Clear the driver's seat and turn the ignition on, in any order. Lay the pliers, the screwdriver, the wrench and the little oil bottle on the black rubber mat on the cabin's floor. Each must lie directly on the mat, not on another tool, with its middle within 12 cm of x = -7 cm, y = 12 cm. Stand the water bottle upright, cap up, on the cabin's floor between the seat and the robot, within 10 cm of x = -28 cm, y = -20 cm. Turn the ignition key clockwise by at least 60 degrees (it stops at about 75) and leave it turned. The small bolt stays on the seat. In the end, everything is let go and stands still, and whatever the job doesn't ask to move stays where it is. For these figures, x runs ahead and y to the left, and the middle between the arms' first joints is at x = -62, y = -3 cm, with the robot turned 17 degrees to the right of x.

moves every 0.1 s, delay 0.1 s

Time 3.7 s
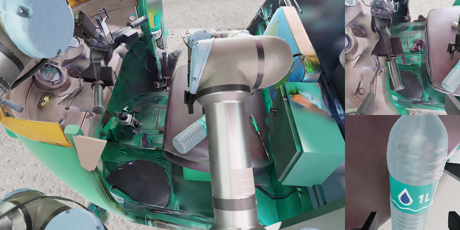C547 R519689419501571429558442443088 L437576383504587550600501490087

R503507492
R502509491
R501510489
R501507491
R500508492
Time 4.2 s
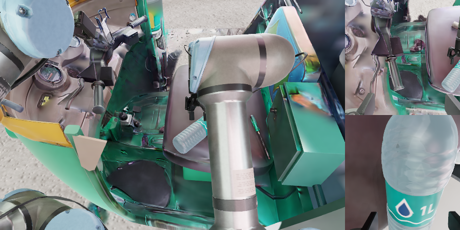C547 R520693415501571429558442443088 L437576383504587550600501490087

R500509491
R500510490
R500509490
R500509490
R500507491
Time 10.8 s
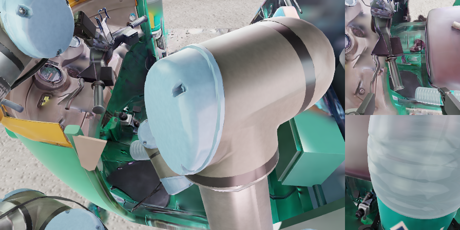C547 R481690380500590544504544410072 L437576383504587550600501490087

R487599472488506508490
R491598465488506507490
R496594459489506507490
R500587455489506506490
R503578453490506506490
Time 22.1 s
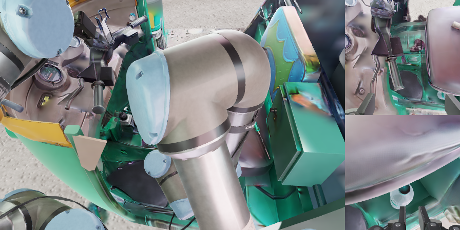C547 R514708368540584536577490437014 L437576383504587550600501490087

R513470521501500499493
R511473520501501499500
R507485512
R502493505
hold
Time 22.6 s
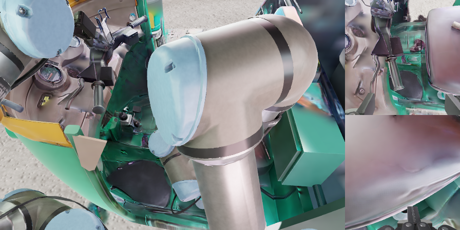C547 R519696376541583537577490437000 L437576383504587550600501490087

hold
R502501509500500499500
R509501532500502497500
R521502563500505495500
R536502590499508493500
R552502605498510492500
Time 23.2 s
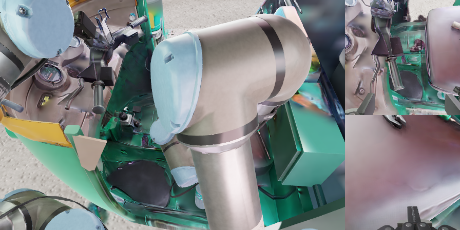C547 R523697390546581536574487434000 L437576383504587550600501490087

R567501610497510491500
R577500603497510491500
R579499587497509492500
R569498566497508494500
R547499540498505496500
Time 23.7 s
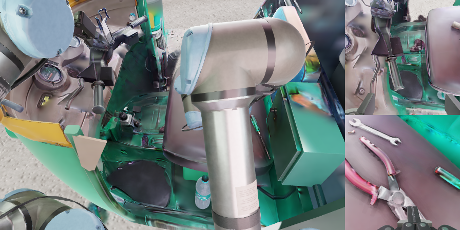C547 R554696435561576524561476424000 L437576383504587550600501490087

R521500517499502498500
R505502503
hold
hold
hold
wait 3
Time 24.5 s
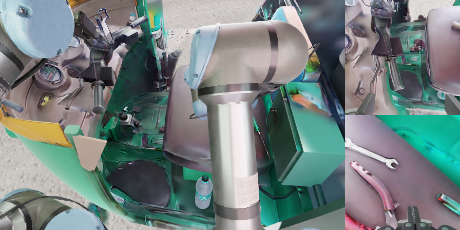C547 R562696442563574522558473423000 L437576383504587550600501490087

hold
hold
hold
hold
hold
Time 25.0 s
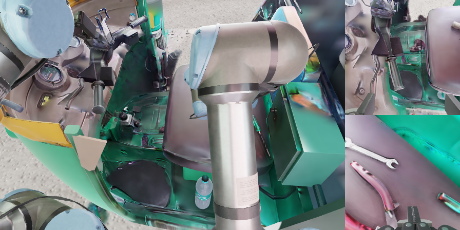C547 R562696442563574522558473423000 L437576383504587550600501490087

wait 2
R502503500
R505506499
R506508499
R506508497
R506509497
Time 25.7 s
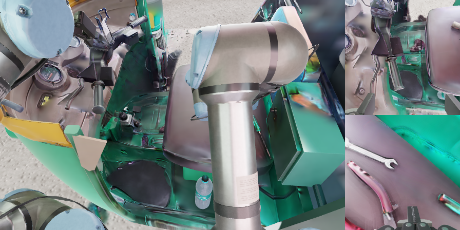C547 R564698442564574522558473423000 L437576383504587550600501490087

R508509497
R506507498
R504507498
R503508498
R503508498
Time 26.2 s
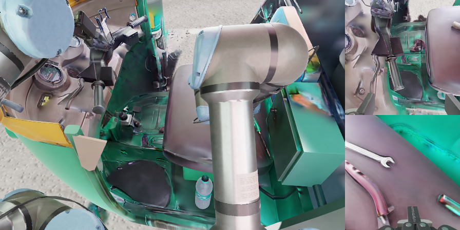C547 R566701441564574522558473423000 L437576383504587550600501490087

R500506498
R497505498
R493504498
R491503498
R490501498
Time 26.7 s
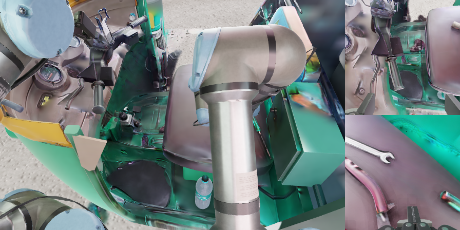C547 R566704441564574522558473423000 L437576383504587550600501490087

R490501498
R490500498
R490500499
R491499499
R490499499
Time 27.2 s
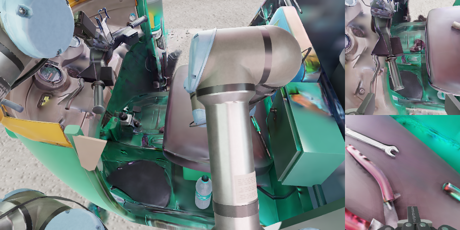C547 R562704440564574521558473423000 L437576383504587550600501490087

R490499498
R489499498
R489499499
R490499499
R490499499
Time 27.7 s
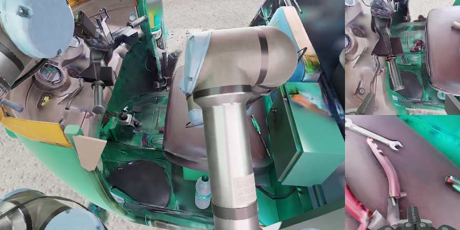C547 R558704439564574521558473423000 L437576383504587550600501490087

R490499498
R489499498
R489499499
R489499499
R490499499
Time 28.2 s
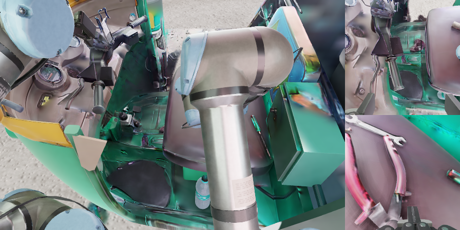C547 R554704439564574521558473423000 L437576383504587550600501490087

R490499498
R490499498
R489499499
R489499499
R494495500
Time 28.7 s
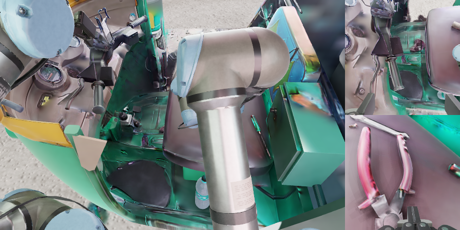C547 R550704438564574521558473423000 L437576383504587550600501490087

R500492500
R503490501
R502491500500500500530
R501490500500500500530
R501488499500500500530
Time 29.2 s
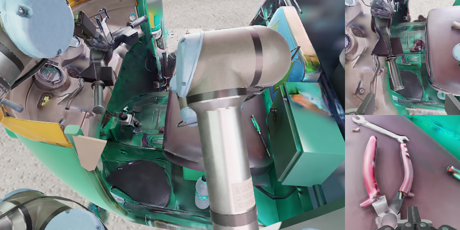C547 R549701438564574522558473423007 L437576383504587550600501490087

R502488500500500500518
R501488500500500500536
R501489500500500500530
R500487500500500500529
R500492499500500500518
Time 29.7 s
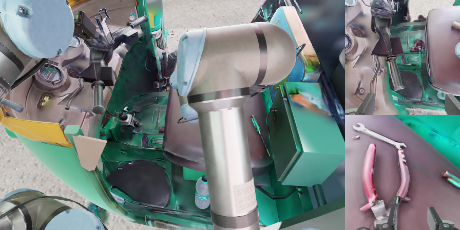C547 R550696438564574522558473423049 L437576383504587550600501490087

R500495499500500500506
hold
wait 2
R494498502504502502500
R483498505511505506500
R477498507514505508500
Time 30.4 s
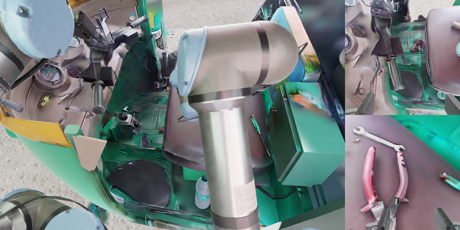C547 R549695438563574523557476421061 L437576383504587550600501490087

R484498504509503506500
R495499501503501502500
hold
hold
hold
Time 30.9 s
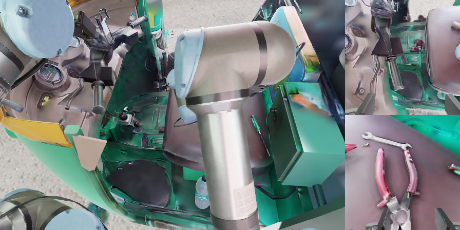C547 R544694440560575528555487417061 L437576383504587550600501490087

hold
R494505500504501501500
R484512501510504504500
R480516500513506505500
R487511500508504504500
R495505499
hold
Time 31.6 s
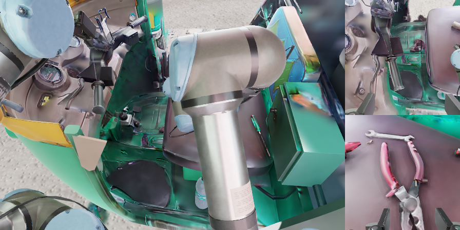C547 R539698440558574534551500414061 L437576383504587550600501490087

hold
hold
R503505502
R507509505
R509511507
R508510506
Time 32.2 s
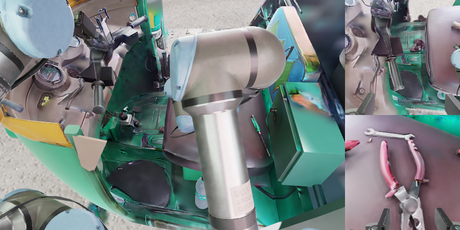C547 R540700441557574534551500414061 L437576383504587550600501490087

R508510505
R507509505
R506508504
R503505503
R503504502
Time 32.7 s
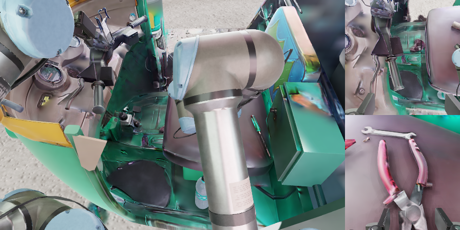C547 R543704443557574534551500414061 L437576383504587550600501490087

R501501502500500500460
R501501501500500500460
R500500500500500500460
R500500500500500500460
R500500500500500500464
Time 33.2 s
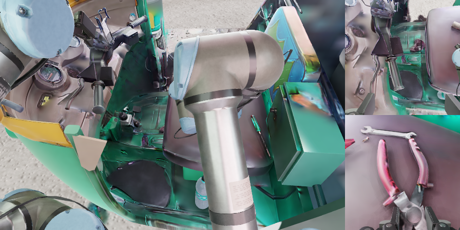C547 R543704443557574534551500414036 L437576383504587550600501490087

R500500500500500500464
R500500500500500500464
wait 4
R496492498
R491483495
R487468492
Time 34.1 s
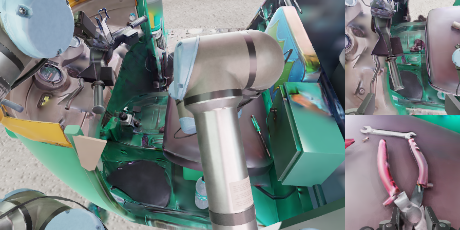C547 R543703443557575534551500414036 L437576383504587550600501490087

R486460492
R476454490503497502490
R466455487505493504490
R457457484509488508490
R455459484510486509490
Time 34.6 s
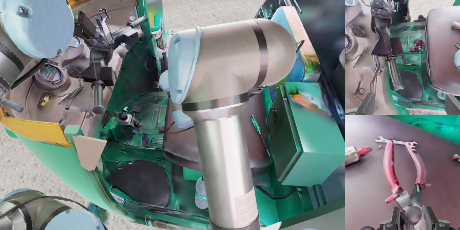C547 R532686438553575540555505417035 L437576383504587550600501490087

R455461485512484510490
R456463486512484509490
R461466487512485509490
R463468487511486508490
R468472489510487507490
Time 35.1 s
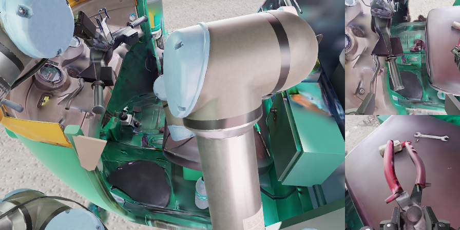C547 R513670431530572563571527435035 L437576383504587550600501490087

R471475489509488506490
R477479491508491505490
R480481492507492504490
R488489496504495502490
R494494498502498501490
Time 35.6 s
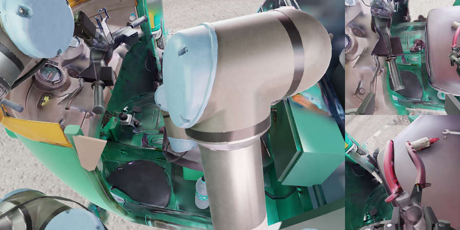C547 R502661427513565575577541451035 L437576383504587550600501490087

R499498500
R500498500
R500498501
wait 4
R495504501500498500490
R481518502500494501490
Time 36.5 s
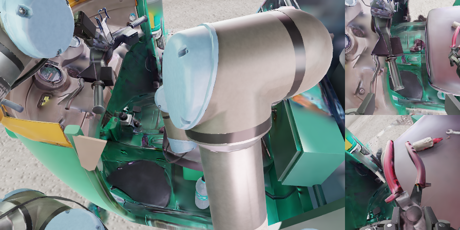C547 R501660426512565575577542452035 L437576383504587550600501490087

R461538502501488503490
R443559499501483505490
R430573491502478506490
R423584480503475506490
R422589465504473506490
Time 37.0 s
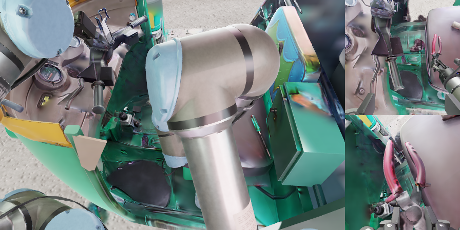C547 R480681425490563577583548472035 L437576383504587550600501490087

R427590451504472506490
R435585439504472506490
R447576433504475505490
R459564434504479505490
R472548444504483504490
